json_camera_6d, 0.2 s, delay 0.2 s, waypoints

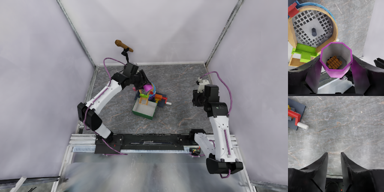R 335 25 813, 0 -27 96, 100 -9 -2, 27. L 17 -76 861, 54 -7 84, 75 -41 -52, 53. Camera 971, -5 -50 -87
{"right": {"position": [0.335, 0.025, 0.813], "rotation": [-0.087, -0.959, -0.268, 0.996, -0.085, -0.019], "gripper": 0.027}, "left": {"position": [0.017, -0.076, 0.861], "rotation": [-0.375, -0.912, 0.168, 0.752, -0.405, -0.520], "gripper": 0.053}}

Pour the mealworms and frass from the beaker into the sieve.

{"right": {"position": [0.335, 0.025, 0.813], "rotation": [-0.090, -0.958, -0.271, 0.996, -0.088, -0.020], "gripper": 0.027}, "left": {"position": [0.019, -0.066, 0.873], "rotation": [-0.373, -0.788, 0.490, 0.639, -0.601, -0.481], "gripper": 0.012}}
